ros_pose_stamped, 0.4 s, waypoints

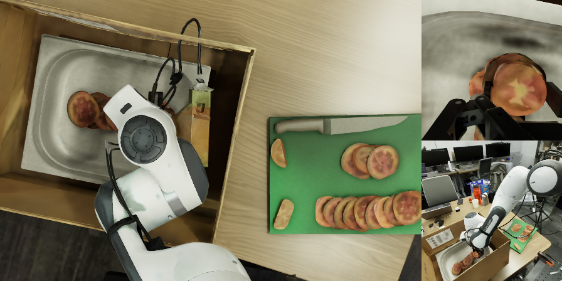R 524 241 54, -5 7 -100, -99 -12 5, 61. Camera 670 83 1256, -13 4 -99, 15 -99 -6
pose: {position: {x: 0.5237, y: 0.2409, z: 0.0541}, orientation: {x: -0.748, y: 0.662, z: 0.043, w: 0.008}}
gripper: {position: 0.0607}

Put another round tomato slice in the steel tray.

pose: {position: {x: 0.5280, y: 0.2433, z: 0.0539}, orientation: {x: -0.746, y: 0.665, z: 0.026, w: 0.019}}
gripper: {position: 0.0611}
